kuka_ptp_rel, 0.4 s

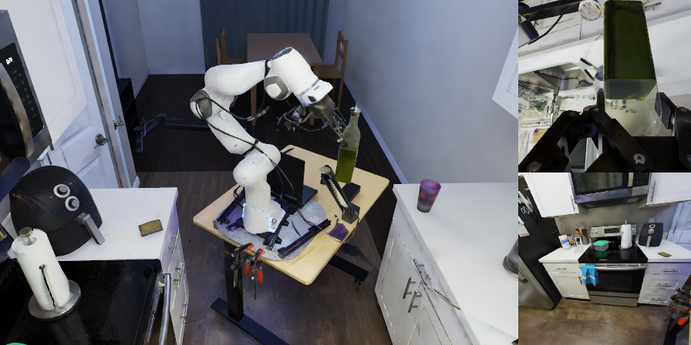R joints 90 -53 -10 -129 8 116 -25, 52 391 548, -17 63 -76, -96 -27 -1, 59. Camera 1107 802 1160, -67 -48 -56, -58 81 0

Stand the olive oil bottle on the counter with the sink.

PTP_REL {A1 2.13, A2 3.08, A3 2.78, A4 0.64, A5 2.10, A6 2.51, A7 0.81}
GRIP(18.4)
